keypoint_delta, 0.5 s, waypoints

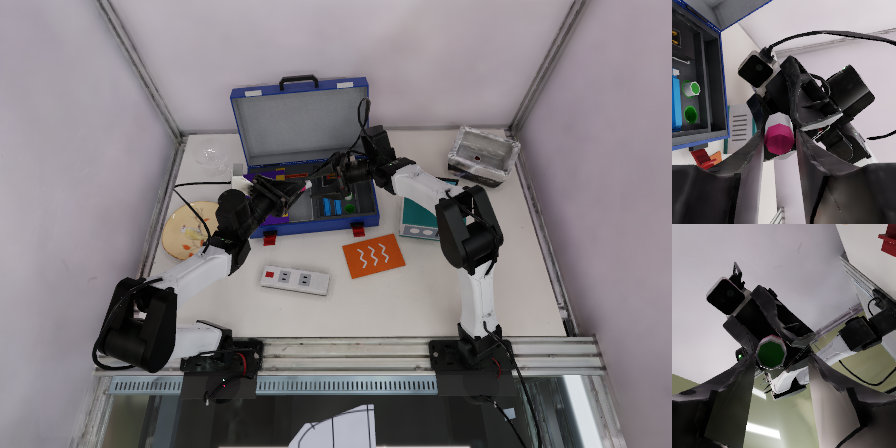R -77 751 546, -96 26 -4, 24 82 -52, 41. L -115 740 535, 52 10 85, 27 -96 -6, 23. Camera 962, -2 86 50, 100 3 0

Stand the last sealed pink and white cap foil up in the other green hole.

R495494503500495512500504509 L500502500494518501506474499
